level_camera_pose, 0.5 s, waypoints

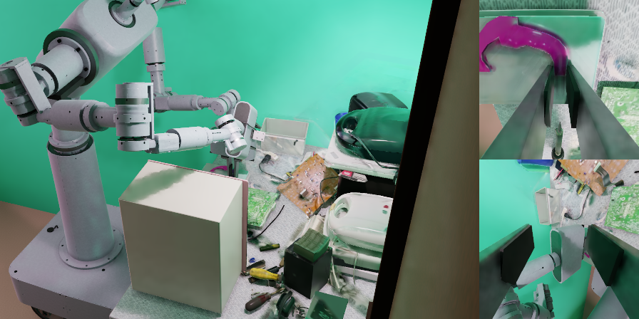R 42 1028 1525, 27 64 72, -22 77 -60, 60. L -23 1260 1634, 0 100 -2, 95 -1 -33, 13. Camera 1293, 0 59 81, 100 0 0
R511757631527564572478577440060 L494815658500600498595499467013

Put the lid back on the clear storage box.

L495804661500600498595500467007
